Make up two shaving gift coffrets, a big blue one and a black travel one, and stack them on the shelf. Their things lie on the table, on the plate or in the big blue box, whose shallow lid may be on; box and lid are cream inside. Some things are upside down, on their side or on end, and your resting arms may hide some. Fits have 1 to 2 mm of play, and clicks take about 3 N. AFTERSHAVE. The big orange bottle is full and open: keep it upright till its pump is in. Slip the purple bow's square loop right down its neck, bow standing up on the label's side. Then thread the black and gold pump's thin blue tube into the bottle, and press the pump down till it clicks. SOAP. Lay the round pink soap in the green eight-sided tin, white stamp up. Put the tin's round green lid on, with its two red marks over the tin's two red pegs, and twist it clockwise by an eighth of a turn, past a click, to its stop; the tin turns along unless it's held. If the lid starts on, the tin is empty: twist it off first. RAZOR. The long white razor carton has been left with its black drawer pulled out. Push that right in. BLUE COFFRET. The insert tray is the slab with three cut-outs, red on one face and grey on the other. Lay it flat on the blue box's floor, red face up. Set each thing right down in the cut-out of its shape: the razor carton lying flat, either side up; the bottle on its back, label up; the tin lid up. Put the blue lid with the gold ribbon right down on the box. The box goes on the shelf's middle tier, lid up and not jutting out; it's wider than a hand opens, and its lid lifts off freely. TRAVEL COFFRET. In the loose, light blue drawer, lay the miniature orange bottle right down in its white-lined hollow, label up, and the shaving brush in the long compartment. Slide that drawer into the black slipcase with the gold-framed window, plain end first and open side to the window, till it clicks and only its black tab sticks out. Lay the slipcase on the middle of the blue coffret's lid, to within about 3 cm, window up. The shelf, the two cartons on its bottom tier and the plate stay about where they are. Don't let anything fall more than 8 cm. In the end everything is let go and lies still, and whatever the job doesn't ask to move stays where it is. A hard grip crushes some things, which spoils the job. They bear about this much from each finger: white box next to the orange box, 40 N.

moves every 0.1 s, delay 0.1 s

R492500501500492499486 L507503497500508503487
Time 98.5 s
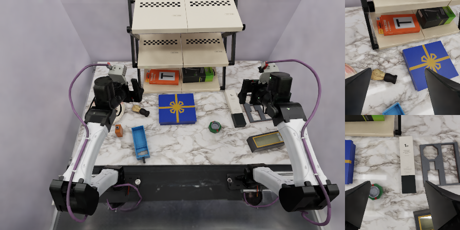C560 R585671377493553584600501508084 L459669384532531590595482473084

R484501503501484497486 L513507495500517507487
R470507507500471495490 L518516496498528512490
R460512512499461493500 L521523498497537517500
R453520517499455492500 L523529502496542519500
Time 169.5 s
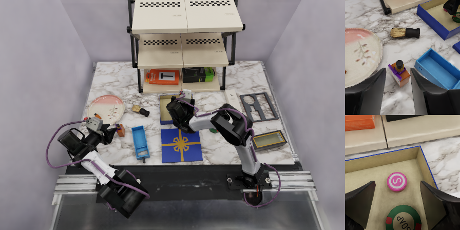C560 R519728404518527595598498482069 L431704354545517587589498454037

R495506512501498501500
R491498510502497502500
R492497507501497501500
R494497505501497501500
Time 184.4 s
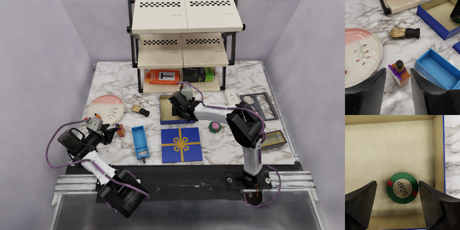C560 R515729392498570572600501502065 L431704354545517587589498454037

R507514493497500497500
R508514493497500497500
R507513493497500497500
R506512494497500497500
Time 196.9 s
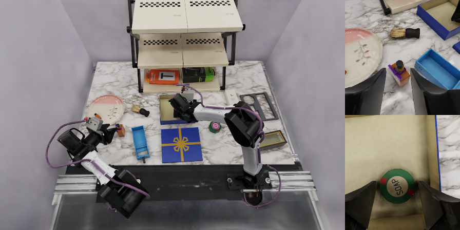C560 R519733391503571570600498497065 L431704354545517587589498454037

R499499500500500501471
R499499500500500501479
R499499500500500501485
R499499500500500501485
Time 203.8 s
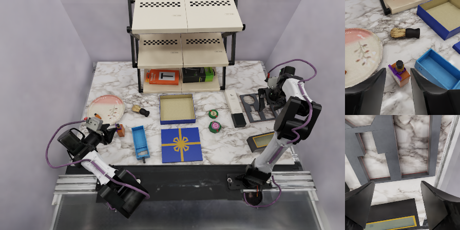C560 R629722389504597524600495505071 L431704354545517587589498454037

R488504508502490505500
R488500508503492505500
R488500508503494505500
R488500508503494505500
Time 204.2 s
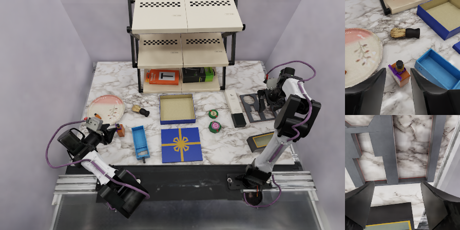C560 R630724389502597522599496510071 L431704354545517587589498454037

R488499508503494504500
R488498508503494504500
R489498508503495504500
R489498507503495504500
R490498507503495504500
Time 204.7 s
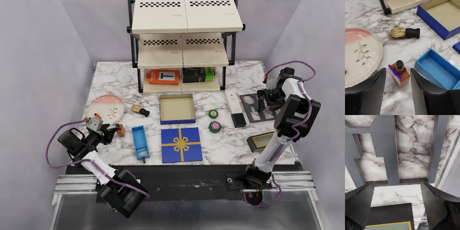C560 R629725389501597522599497511071 L431704354545517587589498454037

R493498506503496503500
R496498504502498502500
R499498503
R501498502
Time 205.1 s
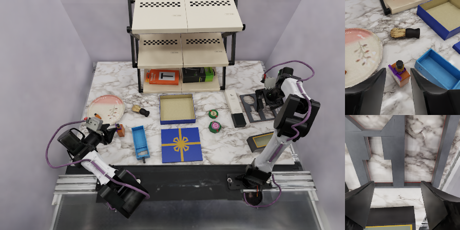C560 R627725391496597524599500515071 L431704354545517587589498454037

R502498502
R502498501
R502499501
R502499501
R502499501
R502499501
R502499501
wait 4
R502501503501500499481
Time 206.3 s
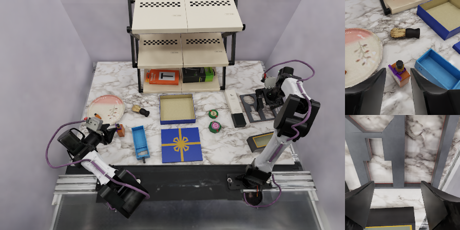C560 R627724391496597525599500515071 L431704354545517587589498454037

R504502506503500498481
R503509508503501498486
R503517507502501498500
R500526502
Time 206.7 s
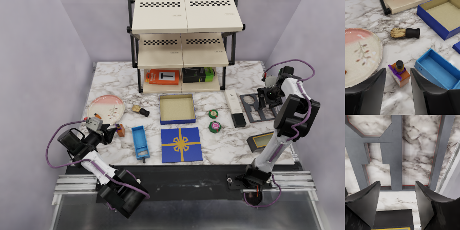C560 R628724394497596528599498515053 L431704354545517587589498454037

R497534496496501500500
R495534491494500501500
R494529491494500501500
R494521491496500501500
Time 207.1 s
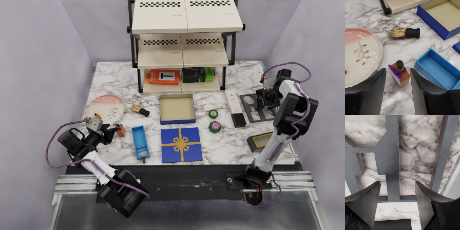C560 R628730395498596528599498515053 L431704354545517587589498454037

R494516491496500501500
R495513491496501501500
R495512491496501501500
R495511491496501501500
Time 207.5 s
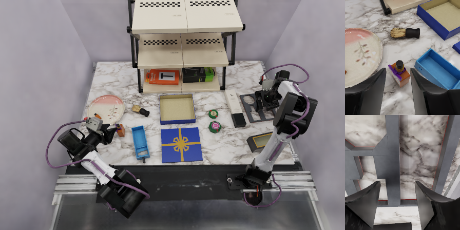C560 R628732395498596528599498515053 L431704354545517587589498454037

R495510491496501501500
R495510491496501501500
R495510491496501501500
R495510491497501501500
R496508492
R498504496
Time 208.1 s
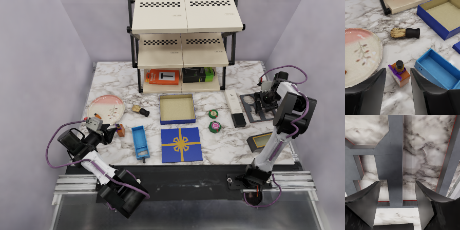C560 R627735393497597525599499515053 L431704354545517587589498454037

hold
hold
R500499500500500500460 L507497497494499492515
R500499500500500500460 L513493493489499485515
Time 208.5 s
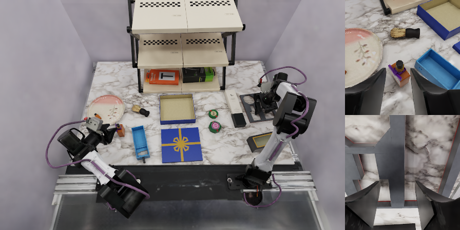C560 R627735392497597525599499515047 L431704354545517587589498454039

R500499500500499500467 L517473494484499479512
R500500500500499500486 L518453497482498477500
R500499500500500500486 L524432502482499476500
R500500500500500500486 L531425503480498475500
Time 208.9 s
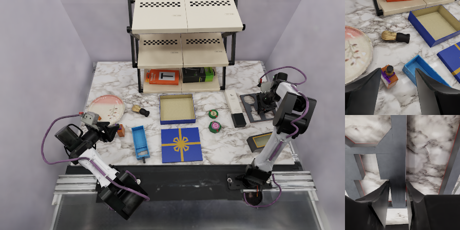C560 R627735392498597525599499515023 L435695354548519586587479455053

R499500498 L541429504478497472500
R499500497499499501490 L545433505477496471500
R495493492497500503490 L551445505478495470500
R492486487495500506490 L552452507479494470500
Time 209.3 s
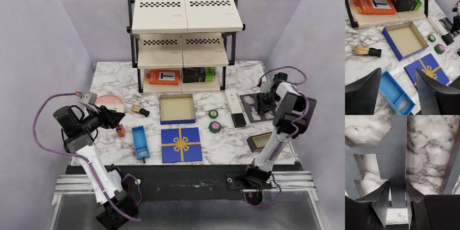C560 R627735392498597525599499515023 L449672355557520579578456455053

R484469483495501511490 L551459508481494471500
R478452482496502515490 L547462512484493472500
R470430484499504520490 L549462514486494469500
R465411487502506522490 L554461515487495466500
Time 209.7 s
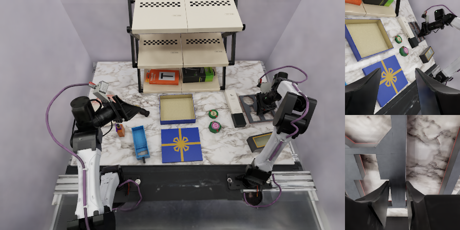C560 R623732389490598518599508514023 L468662354567519572560429463053

R459395490506508524490 L559469512484499462500
R453389489508508525490 L561481510481502460500
R447395485508509527490 L550502512481501468500
R443403482507509528490 L539511514483500476500
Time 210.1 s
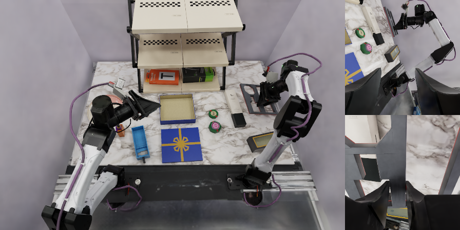C560 R614708389473593524596525510023 L489658353578510561531408475053

R436410481507509530490 L525506517491497484500
R432411483508509530490 L518498517497496490500
R424413484510509532490 L511492514501496493500
R420413486512509533490 L508487509504497495500
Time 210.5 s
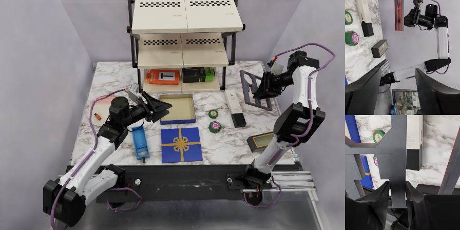C560 R599687386455584531588547502023 L499667357581512558520402493053

R417418485514509534490 L503487507505496496500
R415425485514510535490 L501487506505497496500
R418437485513509534490 L501487505505497497500
R422442489513508533490 L500488505505497497500
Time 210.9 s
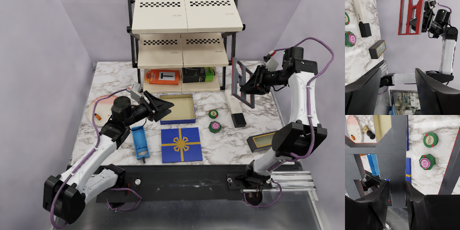C560 R575669380438566543573569500023 L500666357581511558518402493053

R428448490514508533490 L500489505505497497500
R431452490514508532490 L500490504504497497500
R434455490515508533490 L500493502503498498500
R438453492517509533490 L500497501
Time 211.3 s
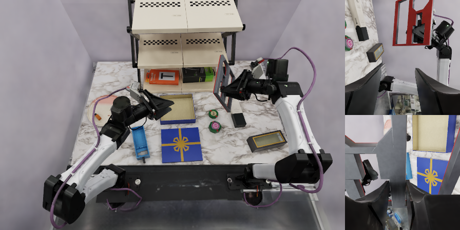C560 R552663373426545549552586499023 L500664359580507560516402490053

R445454495518511533490
R451455496519512534490
R455457494519512536490 L500502499
R457458491519511538490 L500502499
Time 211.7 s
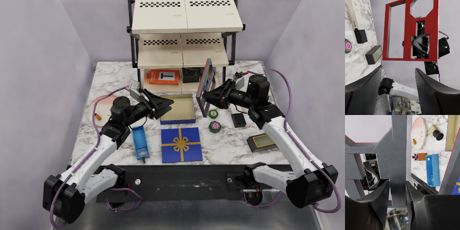C560 R532662366419523554529596502023 L500663359579506561516402489053

R462463489518510538490 L500502499
R468465489517509537490 L500502499
R476473493514508533490 L500502499
R481482496511508528490 L500502499
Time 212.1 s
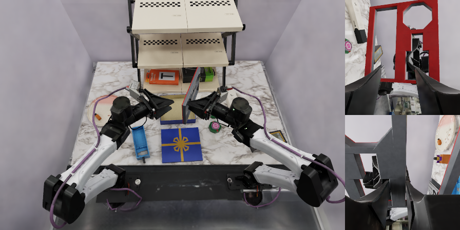C560 R516666359418500557505600507023 L500663359579506561516402489053

R489484499509507522490 L500502499
R494483499508506518490 L500502499
R500478501508505514490 L500502499
R502478501507503511490
